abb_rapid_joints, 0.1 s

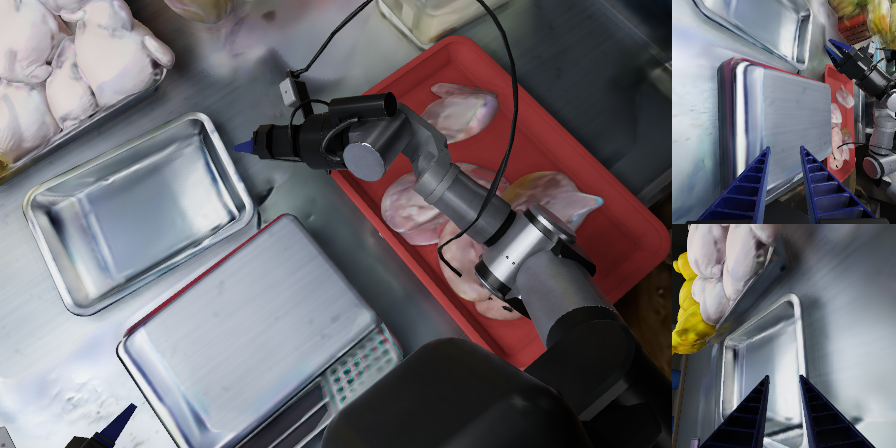R joints -41 -31 11 -78 -58 49 -52, 606 -131 101, 71 47 -52, -12 -64 -76, 32. L joints 4 55 31 -126 102 79 57, 325 230 212, 43 -68 -60, 2 -66 76, 32. Camera 141 23 1026, 26 -20 -94, -61 -79 0
T_ROB_R: MoveAbsJ [-41.3,-31.2,11.2,-78.4,-58.3,49.0,-52.1], vmax, fine, tool0;
T_ROB_R: g_MoveTo 31.8;
T_ROB_L: MoveAbsJ [4.4,55.0,30.6,-125.8,102.0,78.9,57.0], vmax, fine, tool0;
T_ROB_L: g_MoveTo 31.9;

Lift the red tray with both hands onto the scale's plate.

T_ROB_R: MoveAbsJ [-40.5,-32.4,10.6,-82.1,-57.6,50.7,-49.7], vmax, fine, tool0;
T_ROB_R: g_MoveTo 32.3;
T_ROB_L: g_MoveTo 32.5;
